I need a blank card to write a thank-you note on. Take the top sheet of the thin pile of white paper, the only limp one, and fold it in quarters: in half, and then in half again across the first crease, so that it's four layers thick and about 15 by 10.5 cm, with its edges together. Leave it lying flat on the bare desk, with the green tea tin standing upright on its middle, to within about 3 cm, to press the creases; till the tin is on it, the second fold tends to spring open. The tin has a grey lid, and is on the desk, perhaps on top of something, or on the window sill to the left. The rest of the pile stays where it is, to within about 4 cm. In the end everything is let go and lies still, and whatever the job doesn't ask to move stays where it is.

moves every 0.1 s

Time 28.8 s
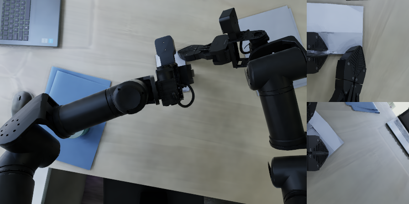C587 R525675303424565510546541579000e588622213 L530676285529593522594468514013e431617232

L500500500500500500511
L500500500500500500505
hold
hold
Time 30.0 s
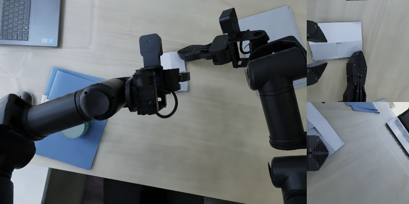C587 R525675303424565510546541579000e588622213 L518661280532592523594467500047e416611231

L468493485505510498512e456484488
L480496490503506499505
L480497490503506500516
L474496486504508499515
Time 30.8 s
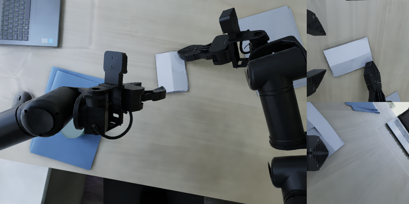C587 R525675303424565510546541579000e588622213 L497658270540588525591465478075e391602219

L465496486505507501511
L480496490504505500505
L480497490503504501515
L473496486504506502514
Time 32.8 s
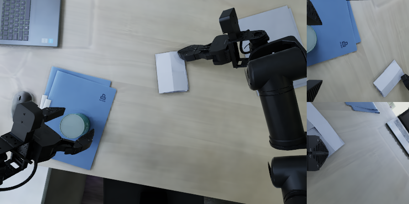C587 R525675303424565510546541579000e588622213 L445651245532589532582491444105e367560173

L473498486502503505500e506468475
L479499487501503504500
L489499493501502503500
L493504496
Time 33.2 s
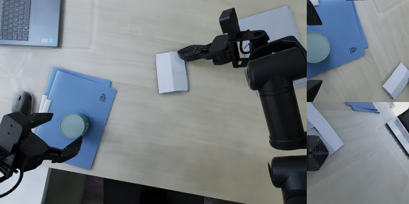C587 R525675303424565510546541579000e588622213 L438651241529590533580496441105e369551166

L491508497501501502500
L490509495
L493507496500501502500
L494507497
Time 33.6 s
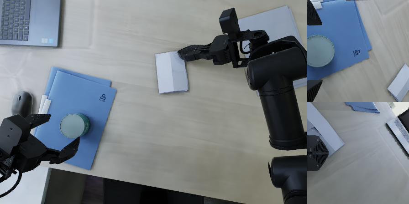C587 R525675303424565510546541579000e588622213 L435653240527590533580498439105e369550164

L494506497
L494506497500501501500
L493506497
L495505497
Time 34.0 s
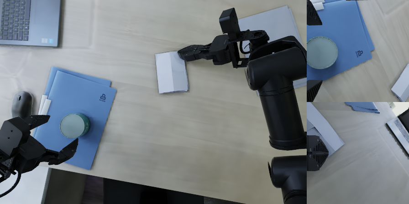C587 R525675303424565510546541579000e588622213 L433655239527591533579499438105e369549164

L496503498
L498501500
L499501500
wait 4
L503514505501500501500
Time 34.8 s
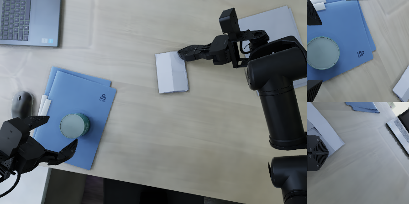C587 R525675303424565510546541579000e588622213 L432657239526591534579500439105e369550164

L507525509
L509524504
L504520502
L501519501
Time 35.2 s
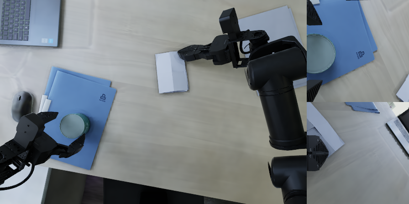C587 R525675303424565510546541579000e588622213 L434666242526590534579501438105e367558171

L500517499
L501514499
L501511500
L500507500
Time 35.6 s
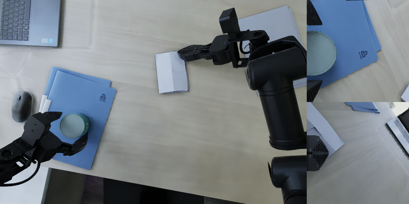C587 R525675303424565510546541579000e588622213 L435671242526591534579501438105e367561174

L500506500
L500507500
L500508499
L500508499
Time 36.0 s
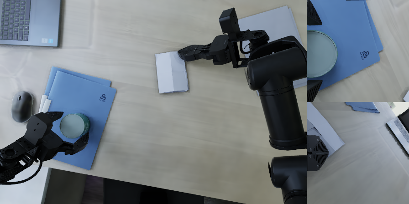C587 R525675303424565510546541579000e588622213 L435673242526591534579501438105e366563175

L500505499
L500502500499500500462
L500501500500500500462
L500499501500500500467
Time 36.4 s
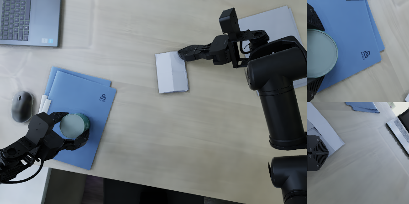C587 R525675303424565510546541579000e588622213 L435674242526591534579500439085e366563175

L500500500500500500481
L500500499500500500486
L500500499500500500486
L500500499500500500486
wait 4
L504479502
L508458504
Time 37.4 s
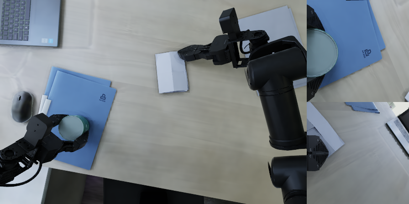C587 R525675303424565510546541579000e588622213 L435670240526591531579499439083e367563175

L519463518
L528482524503502500490
L534492523
L519494518
